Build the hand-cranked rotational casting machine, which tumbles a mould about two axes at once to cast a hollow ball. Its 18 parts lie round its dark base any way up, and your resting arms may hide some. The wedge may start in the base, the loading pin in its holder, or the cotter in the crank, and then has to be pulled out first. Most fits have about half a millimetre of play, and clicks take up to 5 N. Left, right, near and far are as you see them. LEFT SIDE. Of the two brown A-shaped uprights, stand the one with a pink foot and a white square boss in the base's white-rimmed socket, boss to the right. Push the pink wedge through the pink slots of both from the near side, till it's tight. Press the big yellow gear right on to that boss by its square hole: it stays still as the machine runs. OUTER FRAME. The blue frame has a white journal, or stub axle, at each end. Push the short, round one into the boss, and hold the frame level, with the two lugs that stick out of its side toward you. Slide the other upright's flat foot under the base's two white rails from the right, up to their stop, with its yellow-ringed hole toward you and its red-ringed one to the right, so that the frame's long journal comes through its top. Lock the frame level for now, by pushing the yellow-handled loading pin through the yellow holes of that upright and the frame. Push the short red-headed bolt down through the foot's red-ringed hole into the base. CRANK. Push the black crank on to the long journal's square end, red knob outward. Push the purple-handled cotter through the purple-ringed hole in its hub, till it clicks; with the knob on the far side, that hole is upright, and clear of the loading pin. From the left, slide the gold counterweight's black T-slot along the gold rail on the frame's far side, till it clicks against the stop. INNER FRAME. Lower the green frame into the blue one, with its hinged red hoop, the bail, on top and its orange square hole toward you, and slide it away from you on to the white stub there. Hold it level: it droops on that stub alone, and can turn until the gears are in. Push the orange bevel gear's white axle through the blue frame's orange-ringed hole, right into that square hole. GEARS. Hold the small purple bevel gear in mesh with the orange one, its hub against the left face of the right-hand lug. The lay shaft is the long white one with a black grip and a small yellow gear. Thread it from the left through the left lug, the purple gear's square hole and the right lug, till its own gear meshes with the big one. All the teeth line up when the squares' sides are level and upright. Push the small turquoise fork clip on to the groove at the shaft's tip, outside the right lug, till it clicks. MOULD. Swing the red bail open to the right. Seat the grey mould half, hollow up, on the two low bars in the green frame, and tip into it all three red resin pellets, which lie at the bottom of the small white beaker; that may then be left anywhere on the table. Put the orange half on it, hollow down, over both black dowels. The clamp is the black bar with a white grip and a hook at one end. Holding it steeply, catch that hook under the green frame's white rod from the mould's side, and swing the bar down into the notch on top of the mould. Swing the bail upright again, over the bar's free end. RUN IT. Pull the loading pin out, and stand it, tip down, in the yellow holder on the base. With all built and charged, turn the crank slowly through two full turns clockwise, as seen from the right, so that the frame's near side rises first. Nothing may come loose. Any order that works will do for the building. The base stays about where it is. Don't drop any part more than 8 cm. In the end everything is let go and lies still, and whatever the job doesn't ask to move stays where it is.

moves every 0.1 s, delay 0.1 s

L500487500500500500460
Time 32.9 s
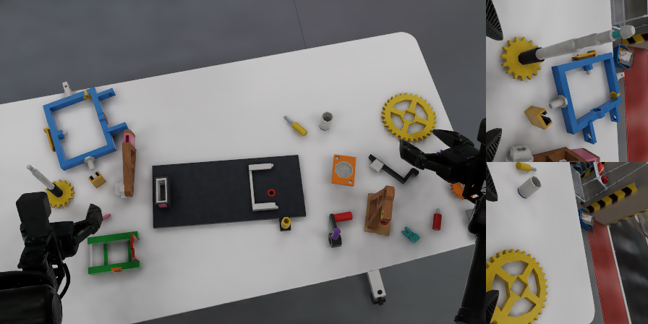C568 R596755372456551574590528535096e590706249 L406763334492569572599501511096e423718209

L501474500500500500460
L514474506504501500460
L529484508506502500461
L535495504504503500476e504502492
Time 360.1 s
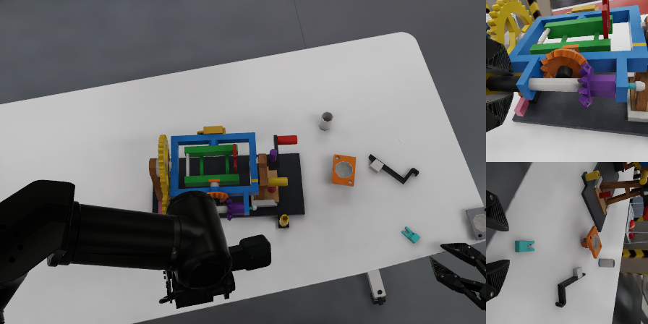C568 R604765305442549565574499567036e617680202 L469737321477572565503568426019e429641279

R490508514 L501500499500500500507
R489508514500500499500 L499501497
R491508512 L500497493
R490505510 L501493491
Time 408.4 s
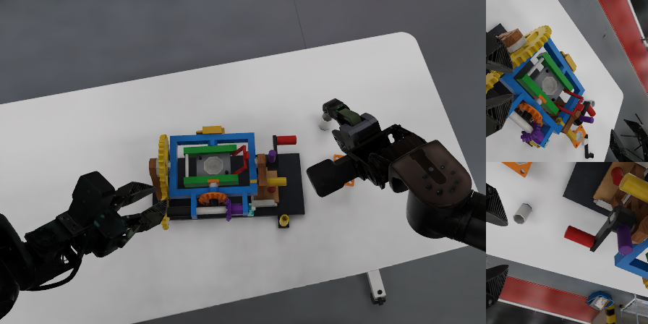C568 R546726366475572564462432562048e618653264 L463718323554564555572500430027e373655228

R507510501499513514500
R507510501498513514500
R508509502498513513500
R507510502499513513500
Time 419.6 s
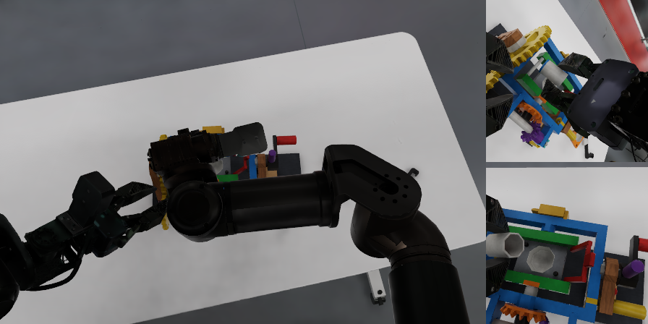C568 R477728345496594534523534409028e548664297 L463718323554564555572500430027e373655228

R501504500
hold
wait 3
R499503500500500506490
R499504501500500513490
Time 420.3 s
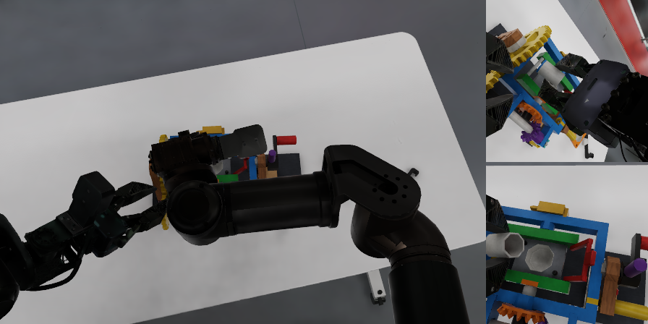C568 R477729345495594534522534409028e549665296 L463718323554564555572500430027e373655228

R501505500499501515490
R500504499499501515490
R499504499499500515490
R501504498499500514490
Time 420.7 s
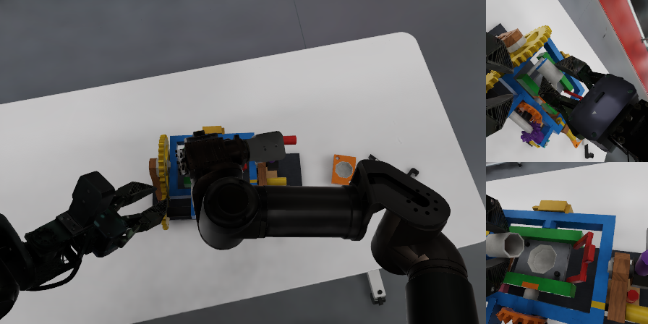C568 R476730345476591534515538409028e560676292 L463718323554564555572500430027e373655228

R502504498499501513490
R501504498499500513490e518533475
R502504499499500513490e516532473
R503505498498501513490
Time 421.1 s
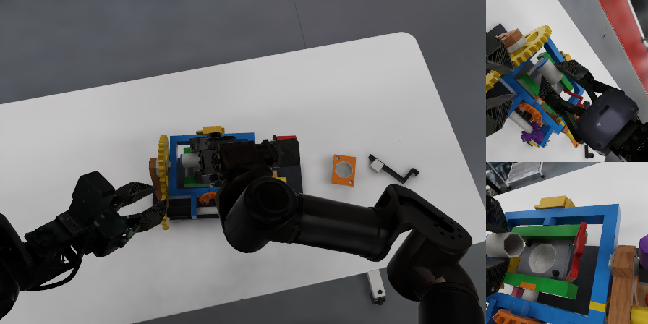C568 R476731345459585534508540409028e569687284 L463718323554564555572500430027e373655228

R503502499498501511490
R503500500499500509490
R502499500500500509490
R502500500500501509490e504519479
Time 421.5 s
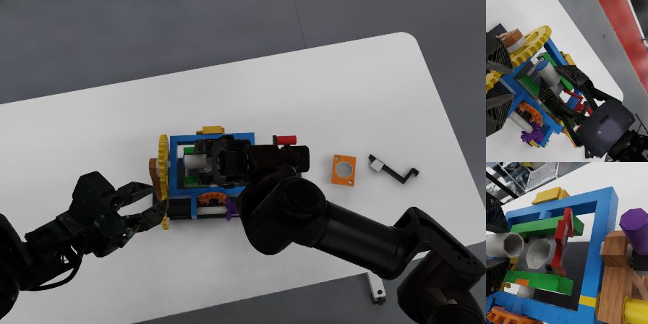C568 R476732345447578532502539408028e574695276 L463718323554564555572500430027e373655228

R503500500499501509490e501520477
R501501498499500510490
R502500499499500511490
R504501500499500511490
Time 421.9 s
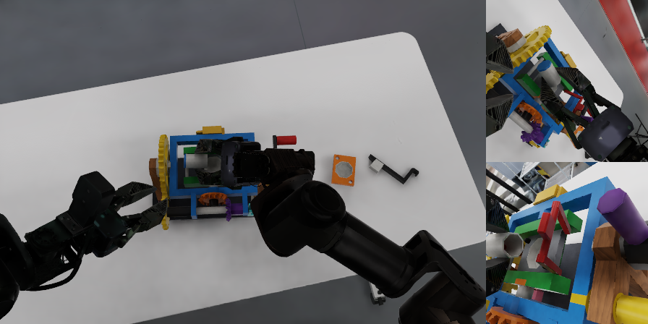C568 R476731345436570532497539408028e576701268 L463718323554564555572500430027e373655228

R506500502499501513490e497520469
R506501501499501516490e492524464
R504503499498501510490
R505505501499502503490
